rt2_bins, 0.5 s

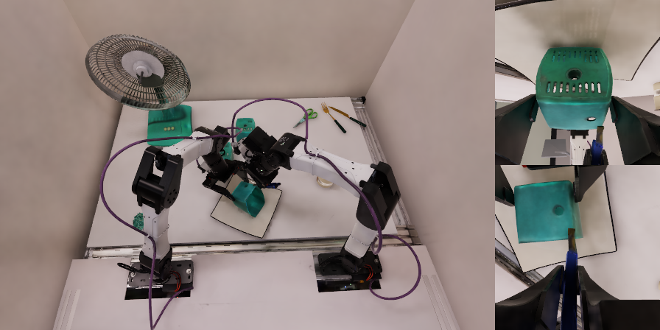R 243 -27 157, 26 29 -92, 76 -65 0, 13. L 264 51 82, -25 -36 -90, 80 -60 1, 78. Camera -210 42 964, 55 -3 -84, -5 -100 0

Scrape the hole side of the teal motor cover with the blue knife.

0 128 127 128 128 128 128 255 128 128 128 128 128 128 86
